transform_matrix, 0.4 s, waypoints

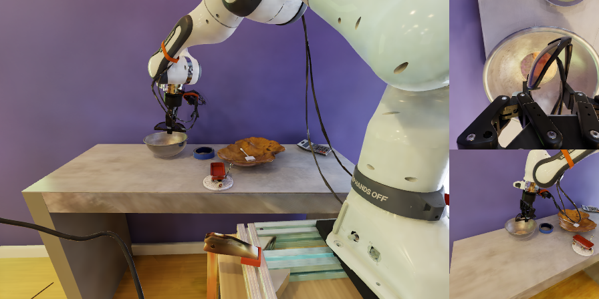R 642 468 115, 9 17 -98, -99 8 -8, 47. Camera -288 311 387, 92 -8 -37, -9 -100 0
matrix: -0.065 -0.993 0.095 0.642 -0.983 0.080 0.168 0.468 -0.174 -0.082 -0.981 0.115; gripper: 0.047

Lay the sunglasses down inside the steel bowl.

matrix: -0.044 -0.994 0.100 0.649 -0.990 0.057 0.129 0.485 -0.134 -0.094 -0.987 0.118; gripper: 0.006
